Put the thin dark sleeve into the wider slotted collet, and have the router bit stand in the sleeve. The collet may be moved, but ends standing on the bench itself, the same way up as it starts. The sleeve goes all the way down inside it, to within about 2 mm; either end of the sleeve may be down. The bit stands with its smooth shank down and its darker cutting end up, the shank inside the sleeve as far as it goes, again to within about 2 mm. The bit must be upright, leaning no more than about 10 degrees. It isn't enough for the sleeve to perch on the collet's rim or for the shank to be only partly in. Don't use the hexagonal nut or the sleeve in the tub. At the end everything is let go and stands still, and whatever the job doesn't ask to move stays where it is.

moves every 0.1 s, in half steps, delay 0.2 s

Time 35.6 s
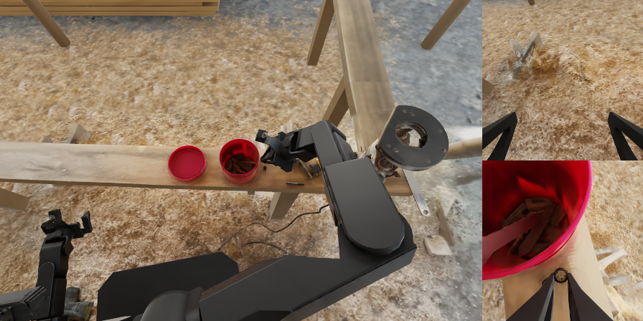C566 R516676333443581513525503597014e549597267 L335735304476556579597514520099e351707188

R531494508504504499500
R521500506
R519506508
R518512503
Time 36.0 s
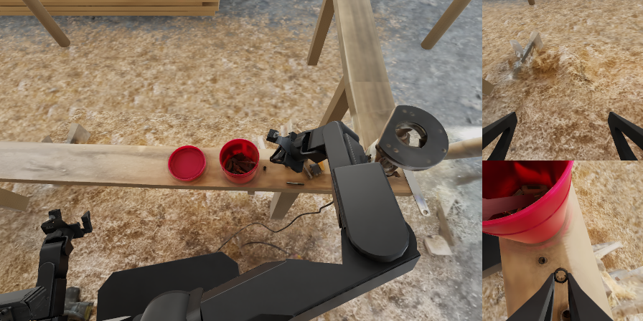C566 R523675333443581515527501596014e550598265 L335735304476556579597514520099e351707188

R516510503
R511508504
R511512506
R511510504
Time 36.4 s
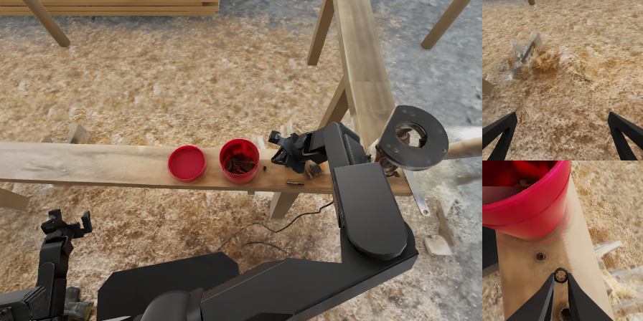C566 R524677333443581515527501596014e550599266 L335735304476556579597514520099e351707188

R509508504
R509506506
R508504503
R507500505
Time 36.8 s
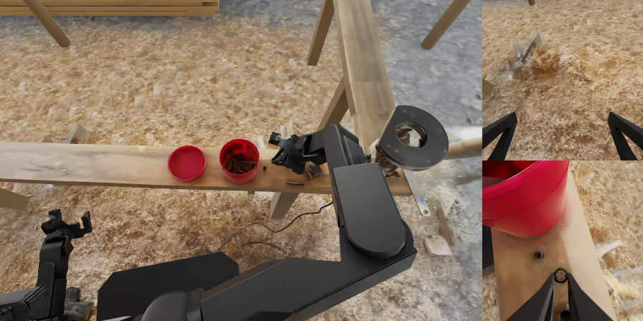C566 R524679333443581515527501596014e550599266 L335735304476556579597514520099e351707188

R507498507
R507498505
R509498506
R505498505
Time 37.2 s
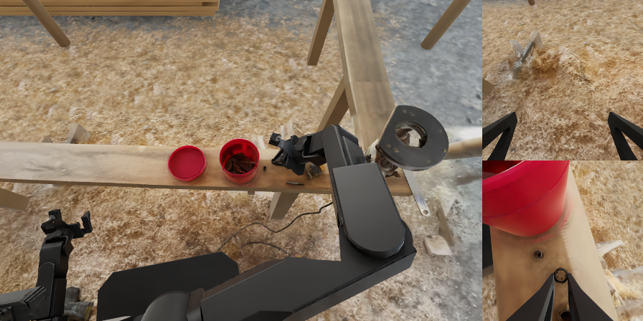C566 R524679333443581515527501596014e550600266 L335735304476556579597514520099e351707188

R504498503
hold
hold
R500502500
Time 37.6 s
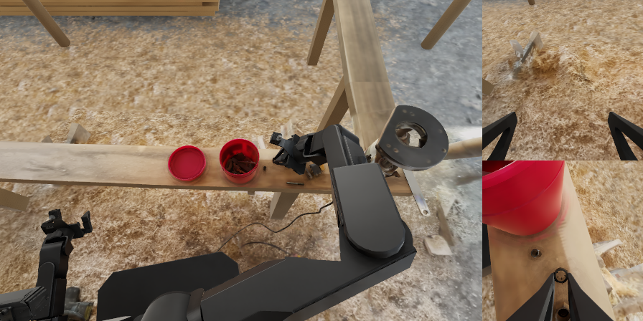C566 R525679333443581516528500596014e550600266 L335735304476556579597514520099e351707188

R500504500
R498508500
R498508498
R498508498
R498506498
R498504498
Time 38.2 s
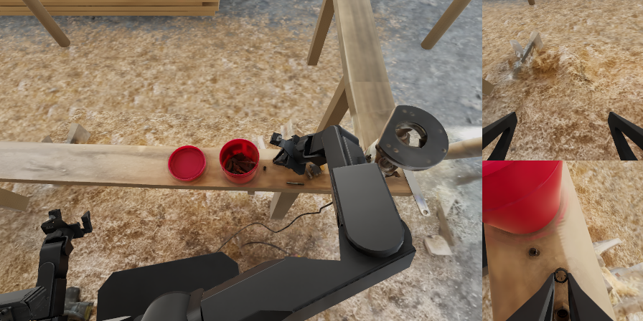C566 R525680333443581516528500596014e550600266 L335735304476556579597514520099e351707188

hold
R498502500500500500514
R498502498500500500510
R498502498500500500506
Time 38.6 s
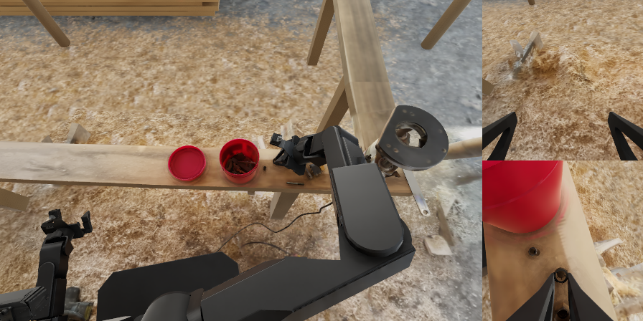C566 R525681333443581516528500596015e550600266 L335735304476556579597514520099e351707188

hold
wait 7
R500480498
R502460498
R499422504
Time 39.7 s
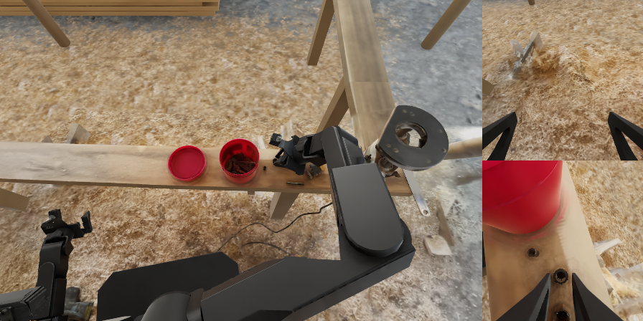C566 R525681332445582515528501596023e550599265 L335735304476556579597514520099e351707188

R500396510506504503500
R498390500505512505500
R497400483503520505500
R486436463505526507500
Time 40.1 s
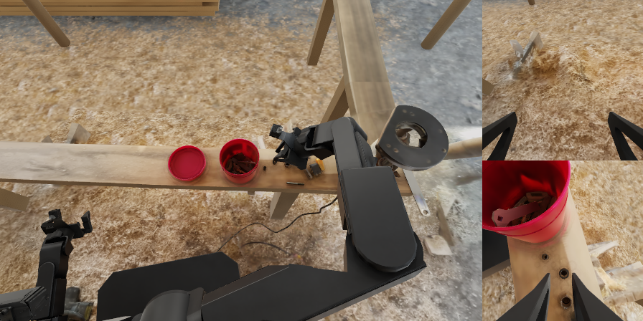C566 R524663333444581517531501595023e554600257 L335735304476556579597514520099e351707188

R472468454504526509500e554638386
R463492459504512511500e536636425
R457494470504512511500e516656448
R463486471506514509500
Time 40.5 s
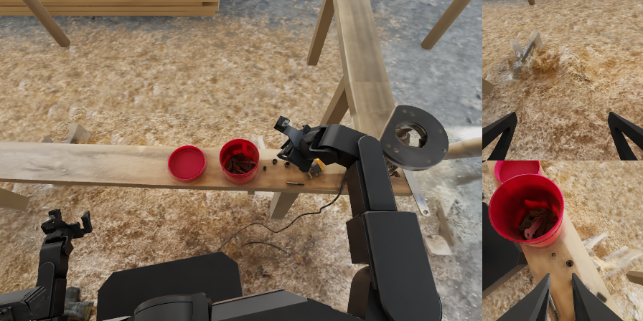C566 R524655326447579530549501587023e560613241 L336735304476556579597514519099e351707188

R461470479516512513500
R475482483509508504500e499530471
R482492485504506499500e502502476
R491500484500508498500
